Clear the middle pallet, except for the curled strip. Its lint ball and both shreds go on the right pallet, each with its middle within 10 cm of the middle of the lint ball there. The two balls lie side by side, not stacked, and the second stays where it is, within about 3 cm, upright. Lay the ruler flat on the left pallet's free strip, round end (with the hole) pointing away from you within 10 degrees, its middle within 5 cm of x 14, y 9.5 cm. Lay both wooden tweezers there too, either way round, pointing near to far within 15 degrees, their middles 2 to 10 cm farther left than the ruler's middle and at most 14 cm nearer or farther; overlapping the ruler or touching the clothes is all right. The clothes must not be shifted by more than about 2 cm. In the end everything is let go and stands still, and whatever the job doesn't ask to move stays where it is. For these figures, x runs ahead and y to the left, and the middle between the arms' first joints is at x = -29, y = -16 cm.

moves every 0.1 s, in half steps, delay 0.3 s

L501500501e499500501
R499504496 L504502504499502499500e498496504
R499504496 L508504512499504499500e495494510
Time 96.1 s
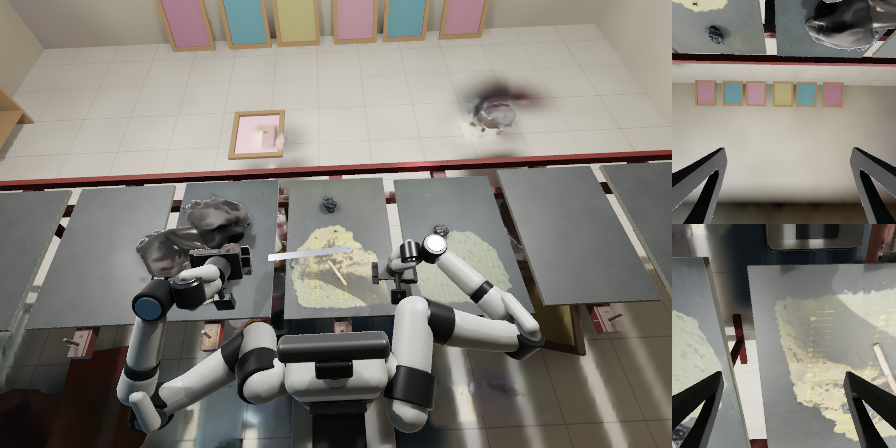C559 R538771358498600499400498499089e600712300 L429698351496563578400501495089e393718266

R499502496 L514506517496506498500e492490515
R499502496 L518506525496508498500e489484521
R499502496 L522508529494510497500e488480525
L524510532493510498500e486476529
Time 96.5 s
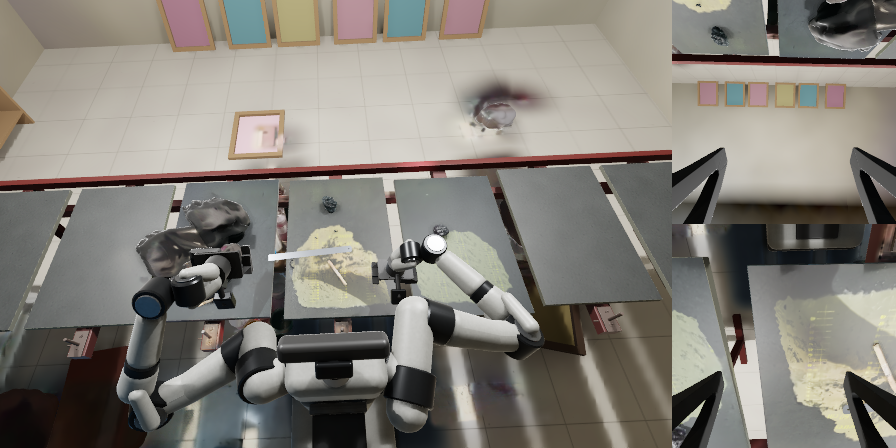C559 R538771358498600499400498499089e600712300 L430698353499564577400502496089e393717267

L529510534493512498500e486472532
L531512536492514500500e486468535
L534516537490512501500e487464536
L534516537490512501500e489458538
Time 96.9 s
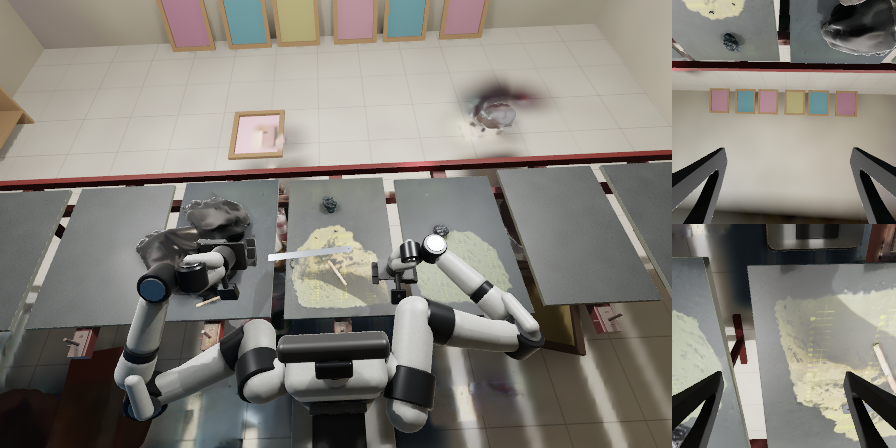C559 R538771358498600499400498499089e600712300 L434701360506568573400505504089e390712273

L537518537490514501500e489454538
L534524537489512502500e490450536
L533524532488512505500e493446537
L532528528487512507500e496442534
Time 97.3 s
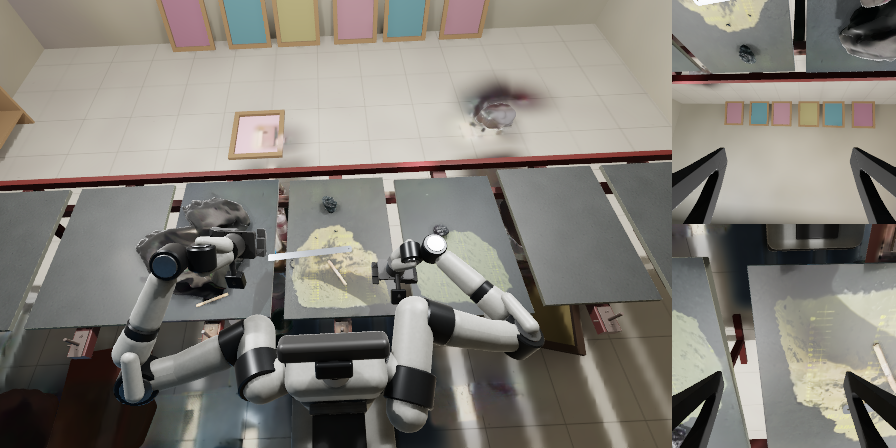C559 R538771358498600499400498499089e600712300 L440704367512573567401506511089e388706280

L526530528487510507500e498438530
L519532523487508507500e500436527
L514536517486508508500e503436521
L505538514486506508500e505434517
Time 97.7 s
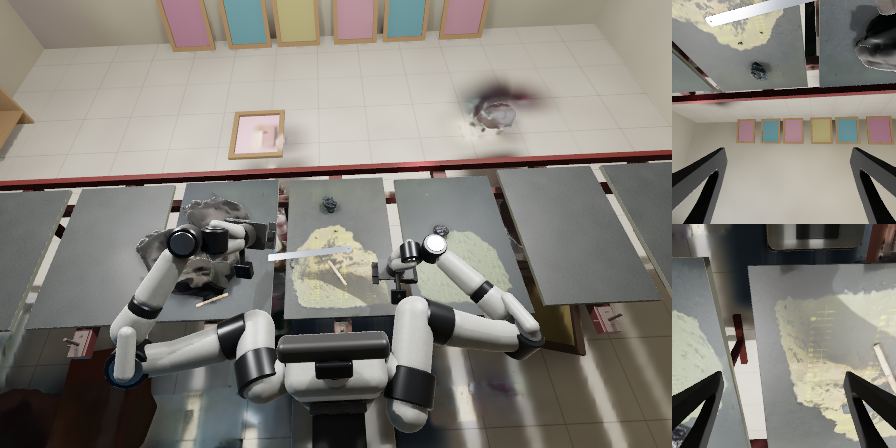C559 R538771358498600499400498499089e600712300 L445711373515580558402505518089e387695286

L497546511484502509500e507438516
L491546503486500508500e507438507
L486526499490502510500e511430500
L479520498493500510500e516428493
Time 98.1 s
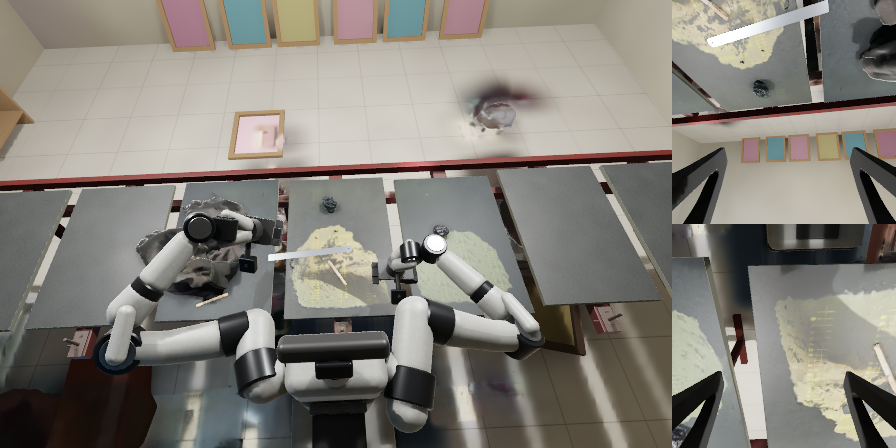C559 R538771358498600499400498499089e600712300 L445722376512588546402503520089e388681290

L468522492493498510500e519428488
L464528482491496508500e519438482
L460518480491496508500e522440480
L457512477493494507500e524442475
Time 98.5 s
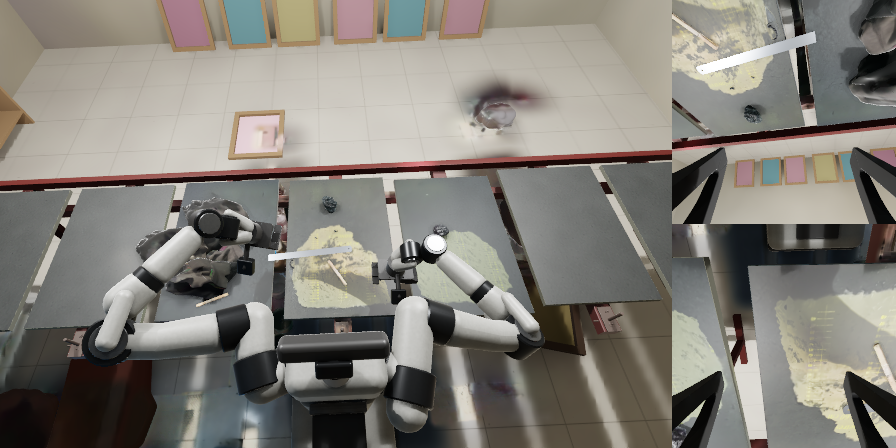C559 R538771358498600499400498499089e600712300 L441728375507592540402500519089e390670289

L450518470491492505500e524446470
L450516464493492504500e525452466
L455506466497492503500e525454463
L456504462497492503500e525460460
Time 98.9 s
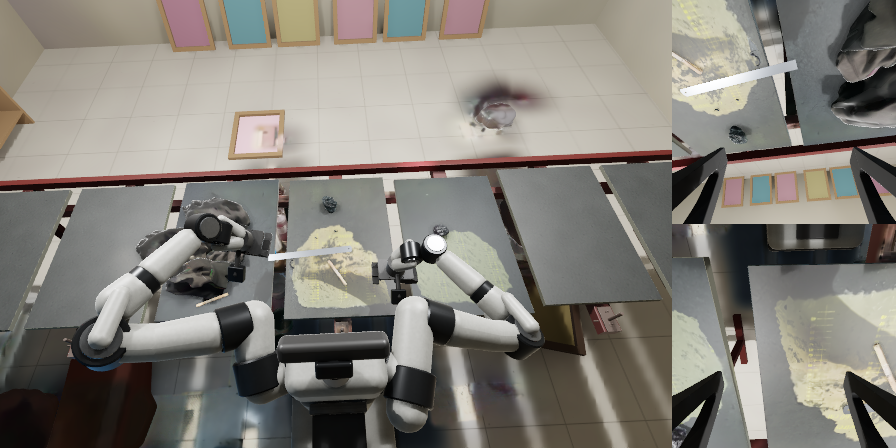C559 R538771358498600499400498499089e600712300 L430733369501595532401497513089e395658284

L460502460497492503500e525464460
L463500460499492501500e525468460
L467502459499492499500e524472461
L472500461500492497500e523476463
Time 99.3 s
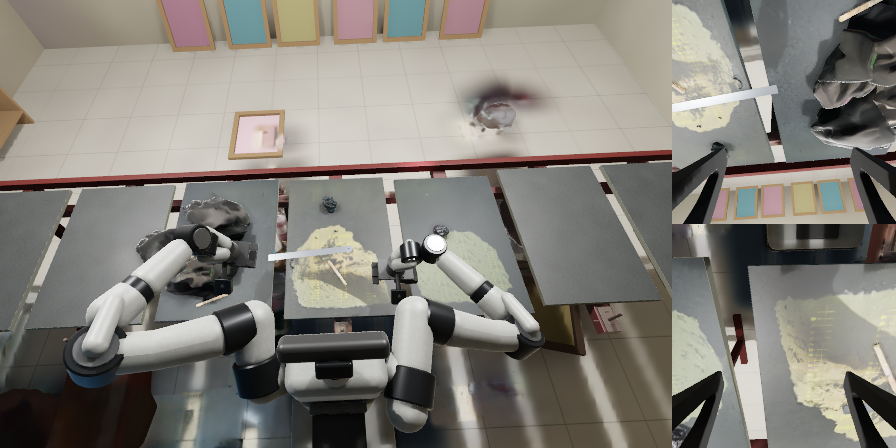C559 R538771358498600499400498499089e600712300 L422735362498596529400496507089e399652277

L477498464500492497500e522480465
L480498467500494497500e520484468
L487498471500496497500e518488472
L490500474500496497500e515490475
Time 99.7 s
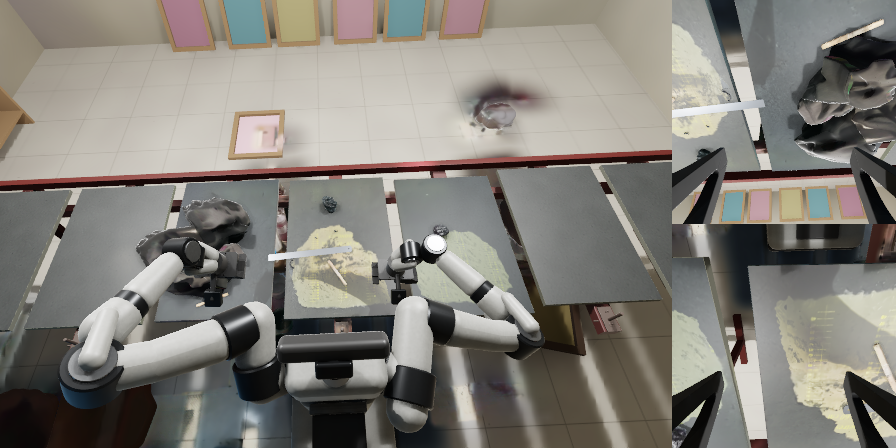C559 R538771358498600499400498499089e600712300 L415736353498596527400498500089e403647270

L494498481e512492481
L498500486501498499500e510494485
L502498493e507496490
L503500497e503498494
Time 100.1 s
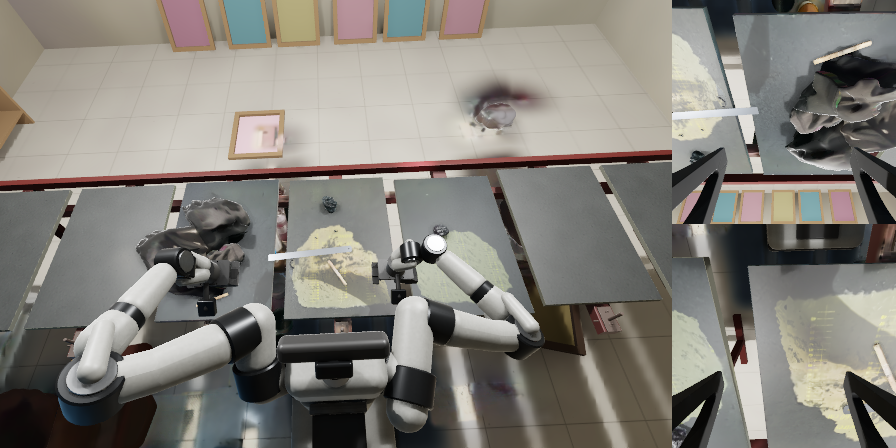C559 R538771358498600499400498499089e600712300 L412736347498596527400499497089e406645266

hold
hold
L504500499
L504500499
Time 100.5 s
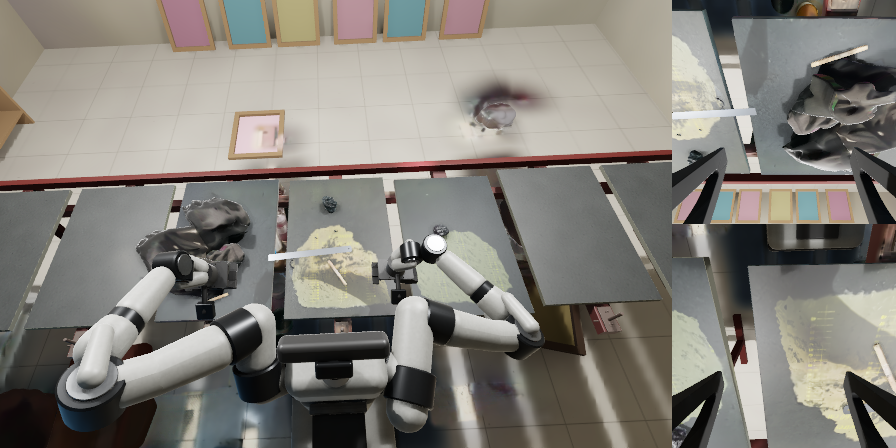C559 R538771358498600499400498499089e600712300 L412736347498596527400499496089e407645264

hold
hold
hold
hold
hold
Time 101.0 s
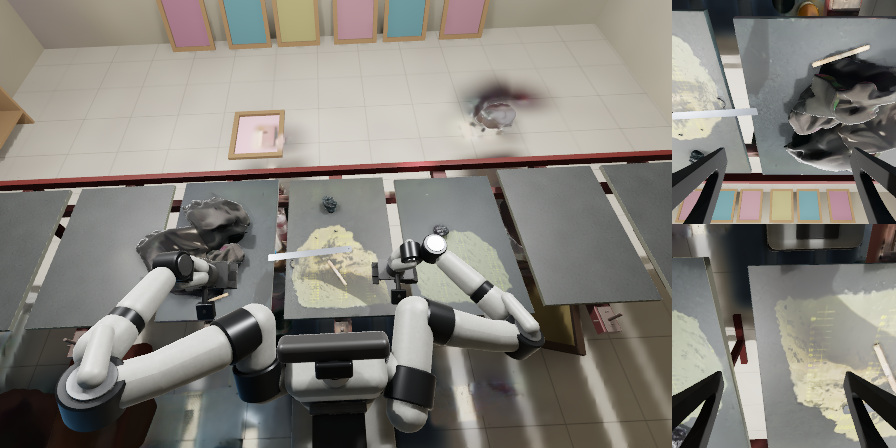C559 R538771358498600499400498499089e600712300 L412736347499596527400500497089e407645264

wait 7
L494508500499492499460
L487516501497486497460
L477528502496474496460
L469540502496464496470e480524511
L465552500493454493486e474532513
L466554504492450491500
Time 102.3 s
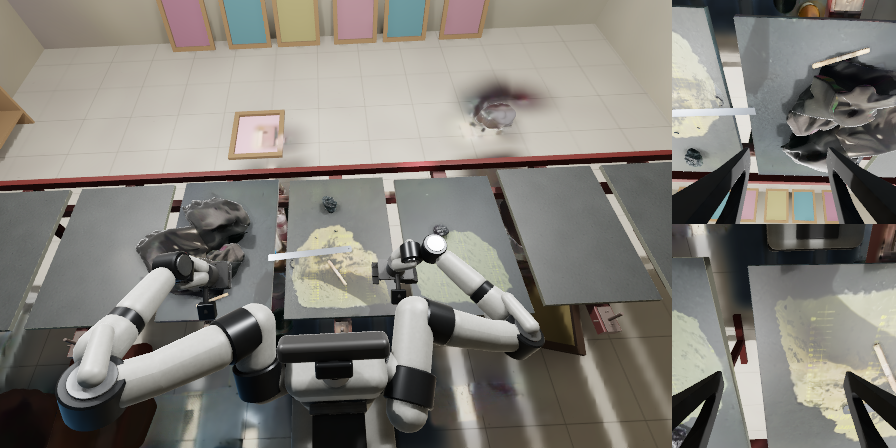C559 R538771358498600499400498499089e600712300 L410738347498596527401501488039e406646265

L459552511493444493500
L457564501490440490500
L458568498489438488500
L459564500489440488500
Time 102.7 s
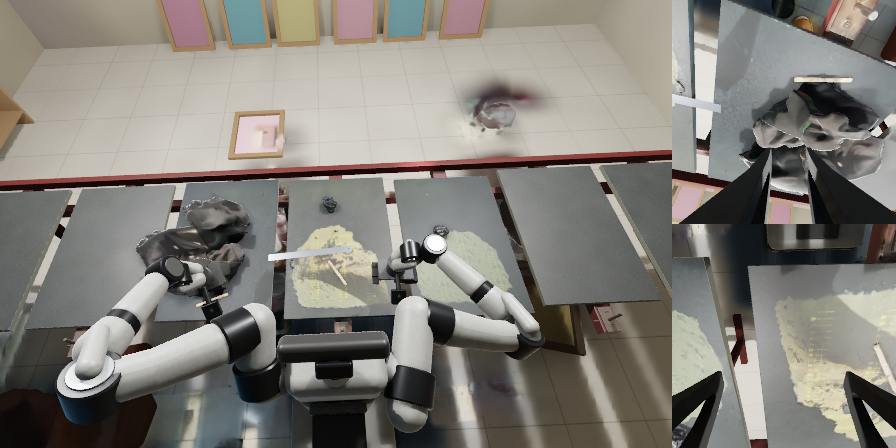C559 R538771358498600499400498499089e600712300 L403748348494597522411504454024e402650268

L460564499490440490500
L460566499490440490500
L460568499488440490500
L460568499489440488500
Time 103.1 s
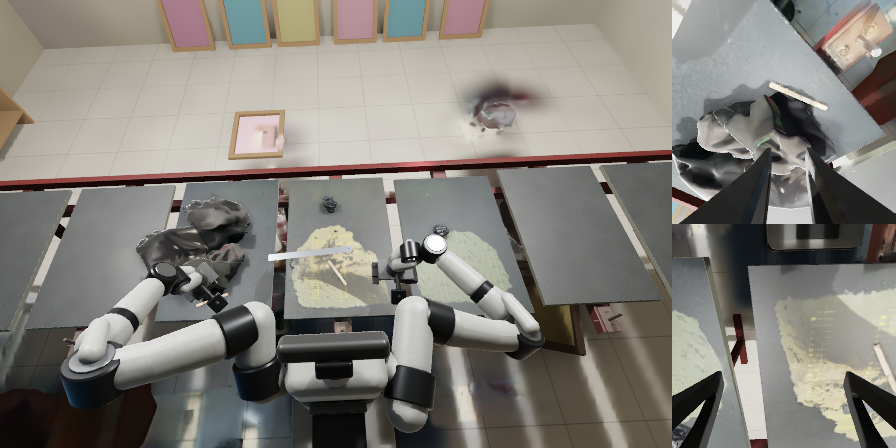C559 R538771358498600499400498499089e600712300 L394760349493599514439507421024e398656274

L462570500489440488500
L460572499489438488500
L464576506490444490500
L469578510493448490500
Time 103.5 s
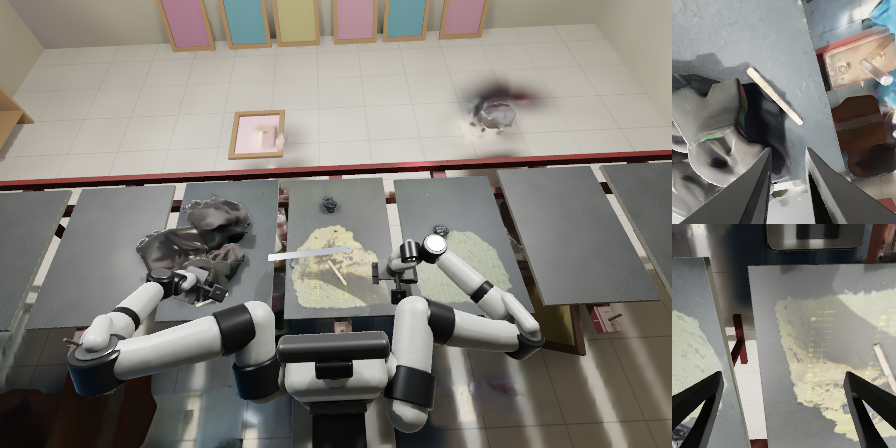C559 R538771358498600499400498499089e600712300 L385772349496600506479504402024e394664279

L480576516496462493500
L488574514499474496500
L501558510499486496500
L505542506500494497500
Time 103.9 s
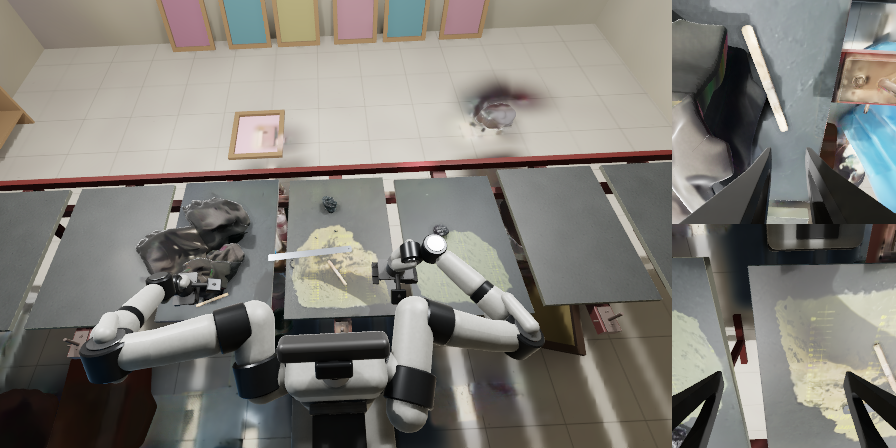C559 R538771358498600499400498499089e600712300 L376786351499600500514501401024e390675285

L503520506
L500508506
L497504503
L497502503
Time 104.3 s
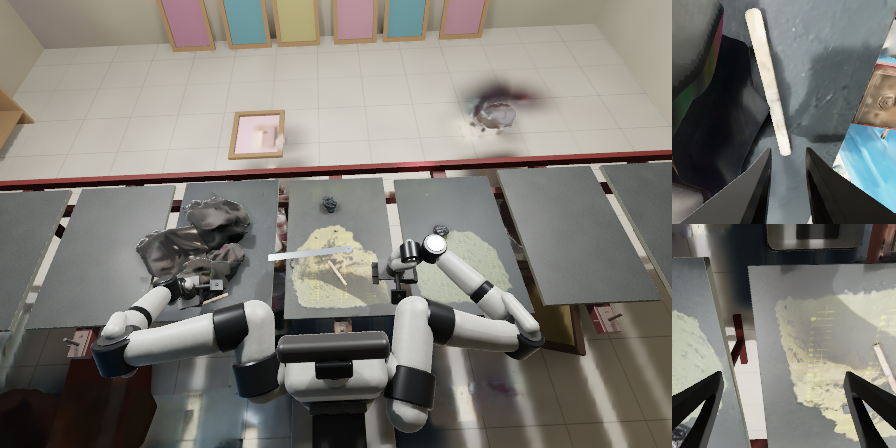C559 R538771358498600499400498499089e600712300 L377794351501600500520500402024e389682288

hold
L499502501
hold
hold
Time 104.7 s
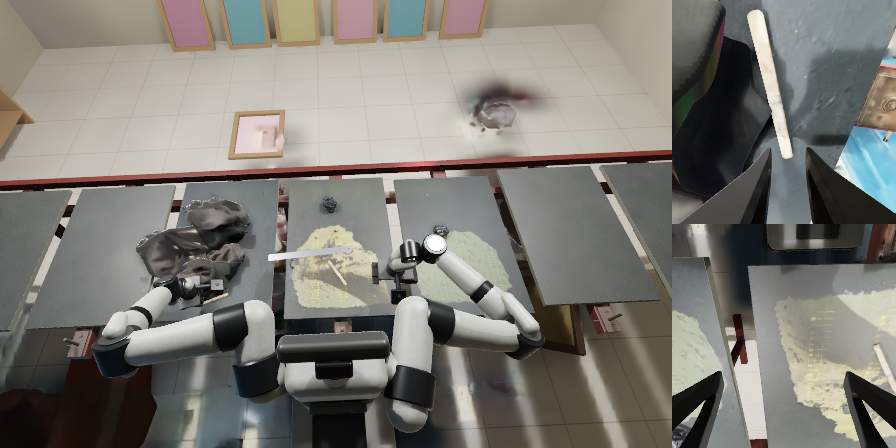C559 R538771358498600499400498499089e600712300 L377794352501600500520500402024e389683288

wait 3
L499506501
L496510501
L499510499
L499510499
L497510500
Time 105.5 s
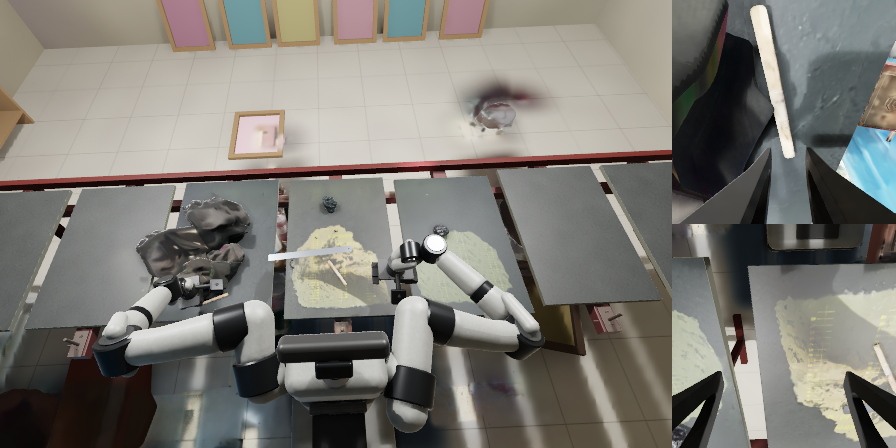C559 R538771358498600499400498499089e600712300 L376796352500600500521500402024e389683288

L499508499
L500508500
L497510500
L499510499
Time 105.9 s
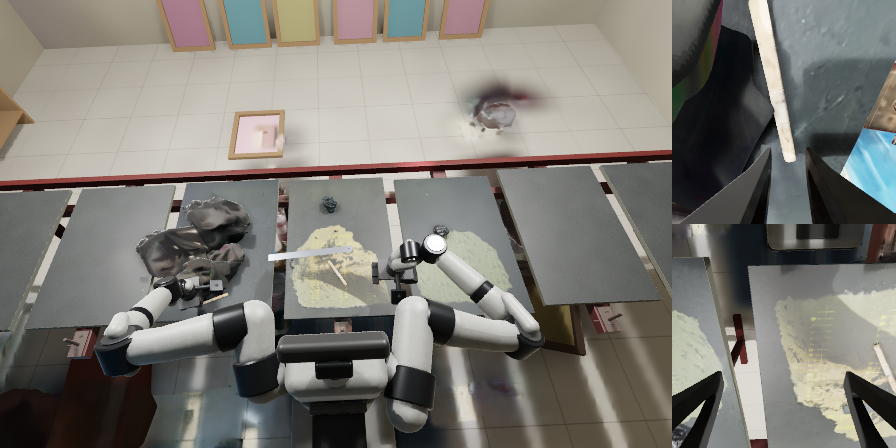C559 R538771358498600499400498499089e600712300 L375797352501600500521500402024e389685289

L500508497
L503504500
L501504501
L500506500
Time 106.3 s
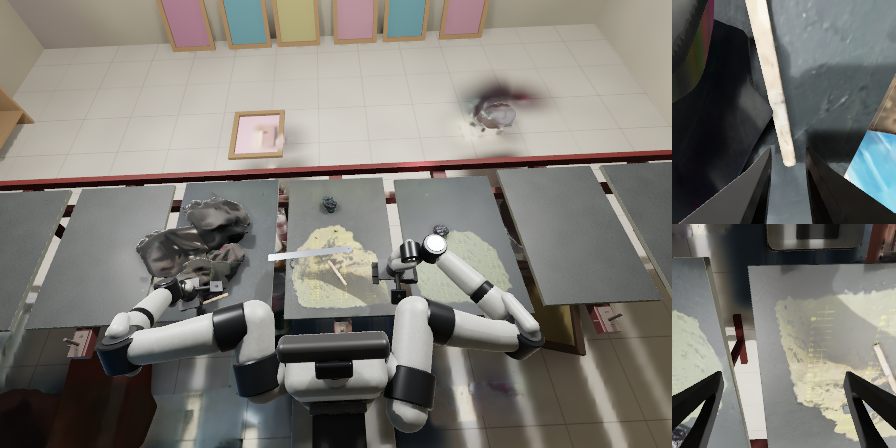C559 R538771358498600499400498499089e600712300 L375799352501600500521500402024e389686289

L500506500
L501506499
L500500500
hold
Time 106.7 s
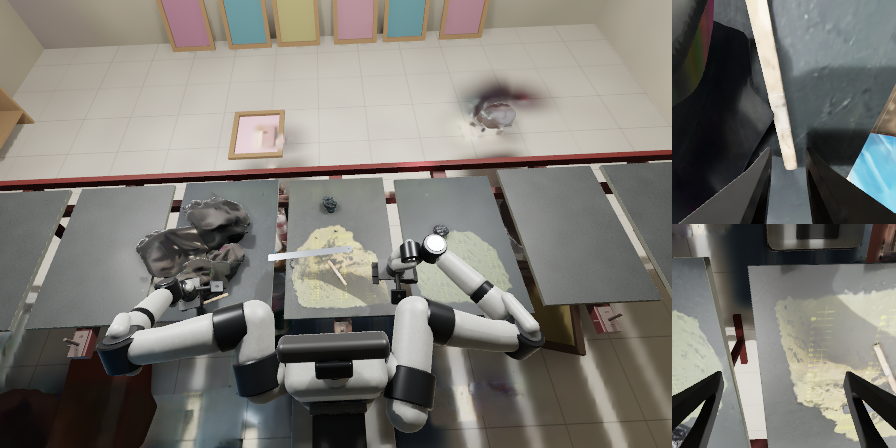C559 R538771358498600499400498499089e600712300 L375799352501600500521500402024e389686289

L500498500
L500496497
L502496496
L502494496
L503494497
L501496499
L503498497500500500476
L503498497500500500476
L503498497500500500489
hold
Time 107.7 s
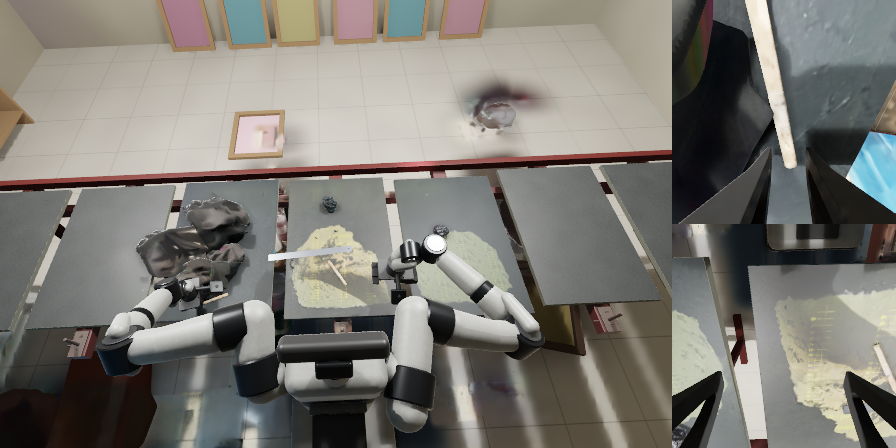C559 R538771358498600499400498499089e600712300 L375799352500600500521500402012e389686289

hold
hold
L500492500
L500484500
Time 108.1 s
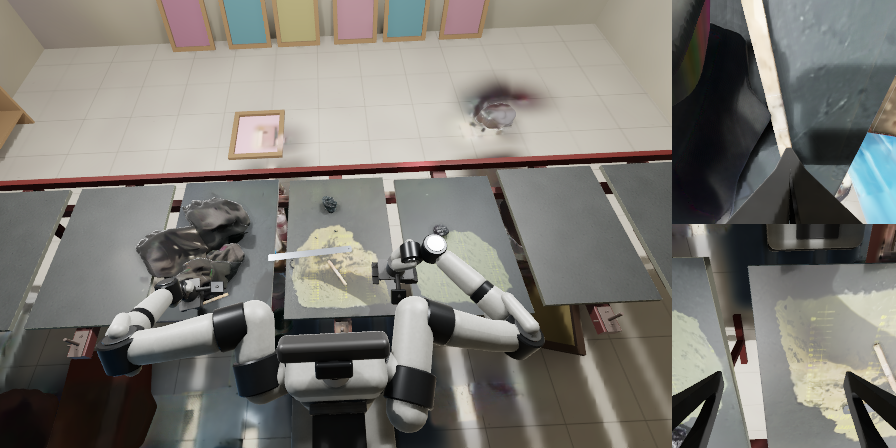C559 R538771358498600499400498499089e600712300 L375799352500600500521500402000e389686289

L499472501
L498464504
L499474501
L499492496
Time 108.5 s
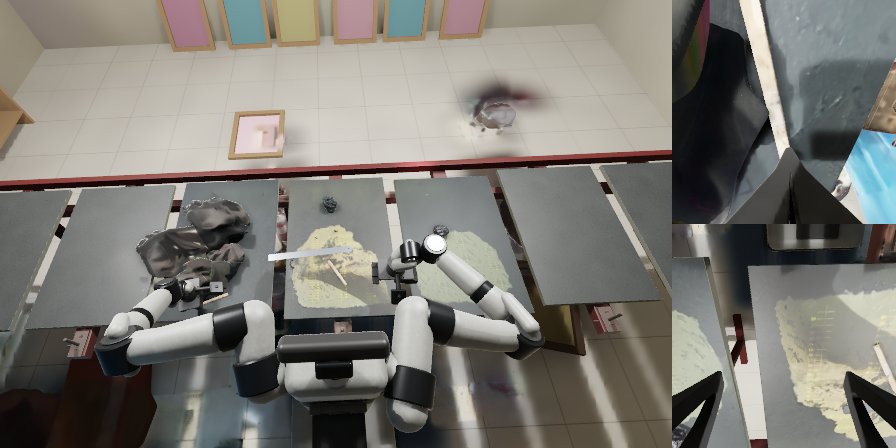C559 R538771358498600499400498499089e600712300 L375796352500600501521501402000e389684288

L503504494
L506504495
L504504496
L504504496
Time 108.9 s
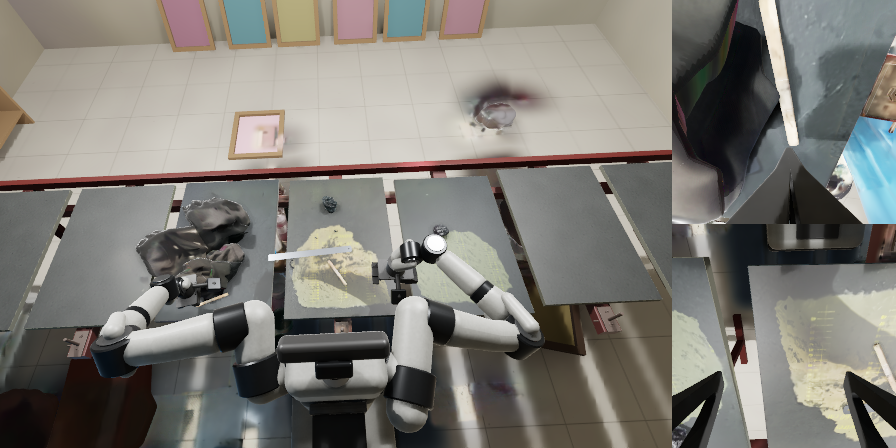C559 R538771358498600499400498499089e600712300 L375793352500600502521502402000e389681287

L503502497
hold
L500504497503502500522
L500504497507502502522
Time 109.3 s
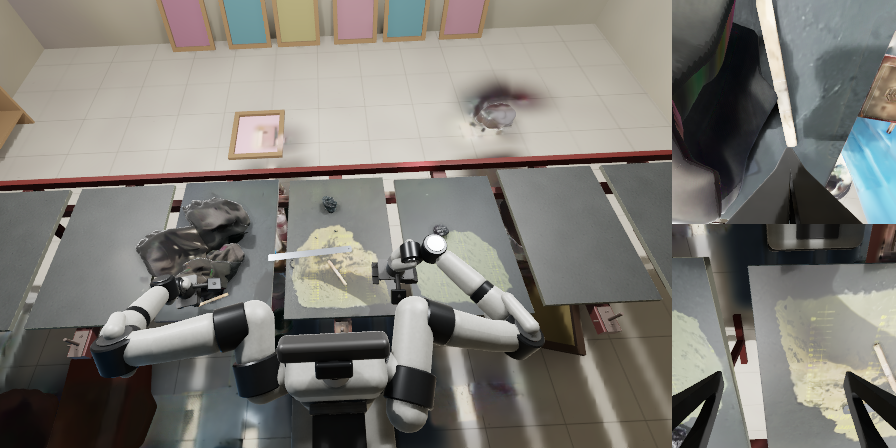C559 R538771358498600499400498499089e600712300 L375793352500600501521501402000e389681287

L499508499510504502517
L497508506511504503500
L497506506508502503500
L497506506
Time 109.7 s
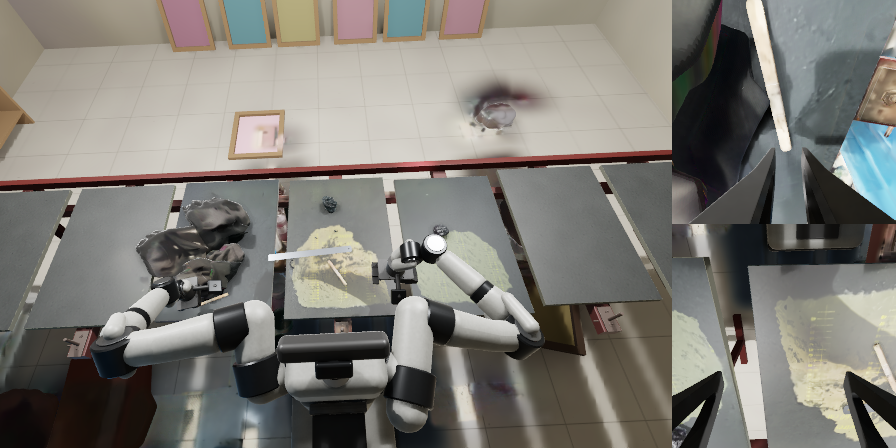C559 R538771358498600499400498499089e600712300 L375794351500600504520504402020e389681287

L498510504
L498512504
L498514504
L494514503
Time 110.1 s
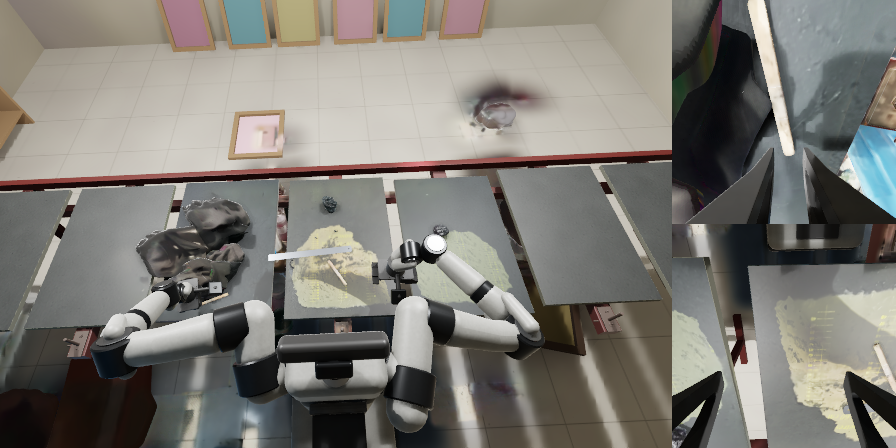C559 R538771358498600499400498499089e600712300 L375796351499600507520507402021e389682287

L493510501
L494506505
L494506505
L494506505
